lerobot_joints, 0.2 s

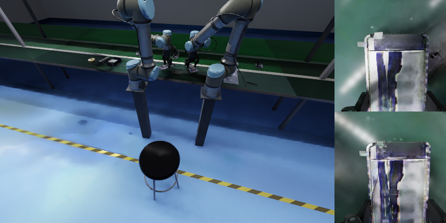R joints -40 -87 -138 -47 91 19, 324 -134 784, 0 -1 -100, 51 -86 0, 76. L joints -103 -89 -136 -46 92 34, 327 109 783, 0 0 -100, -74 -67 0, 76. Camera -1021 -153 1481, 70 14 -70, 18 -98 -2
{"right_j1.pos": -40.2, "right_j2.pos": -86.8, "right_j3.pos": -137.7, "right_j4.pos": -46.8, "right_j5.pos": 91.3, "right_j6.pos": 19.2, "right_grip.pos": 87, "left_j1.pos": -103.5, "left_j2.pos": -89.0, "left_j3.pos": -136.1, "left_j4.pos": -45.6, "left_j5.pos": 91.6, "left_j6.pos": 34.4, "left_grip.pos": 87}

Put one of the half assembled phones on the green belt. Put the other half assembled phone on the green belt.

{"right_j1.pos": -44.5, "right_j2.pos": -91.1, "right_j3.pos": -133.4, "right_j4.pos": -46.9, "right_j5.pos": 91.3, "right_j6.pos": 18.5, "right_grip.pos": 75, "left_j1.pos": -100.6, "left_j2.pos": -92.2, "left_j3.pos": -132.9, "left_j4.pos": -45.7, "left_j5.pos": 91.6, "left_j6.pos": 33.2, "left_grip.pos": 75}
